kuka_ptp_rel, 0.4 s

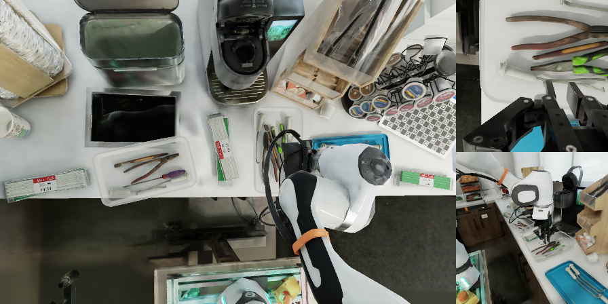R joints -2 -6 -15 -141 -1 138 72, 459 -132 107, 3 0 -100, 100 4 3, 21. Camera 447 205 891, 6 -16 -98, -2 -99 16

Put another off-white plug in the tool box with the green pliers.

PTP_REL {A1 -2.69, A2 3.45, A3 -3.47, A4 3.16, A5 3.82, A6 2.26, A7 -7.67}
GRIP(21.4)
